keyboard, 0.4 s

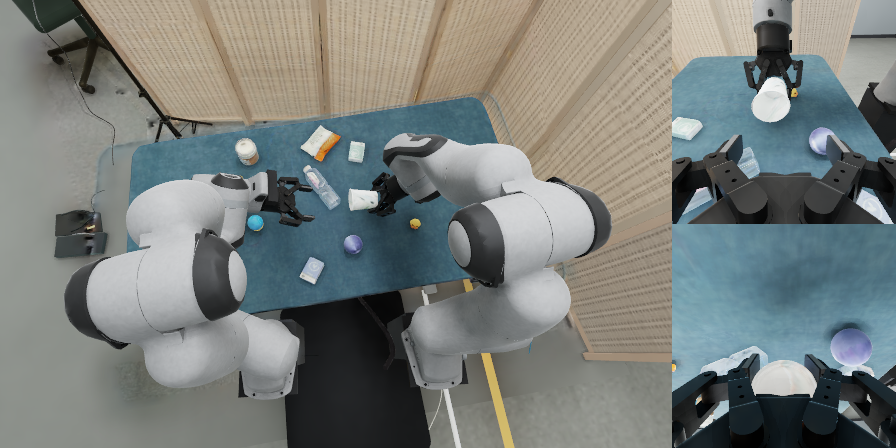R 111 1014 453, -60 80 -8, 9 -3 -100, 47. L -76 926 411, 88 48 9, 10 0 -100, 85. Camera 1114, 0 94 35, 100 0 0

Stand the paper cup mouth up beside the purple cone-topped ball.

R> a11 s13 q1 j13 L> d52 f15 w13 l8
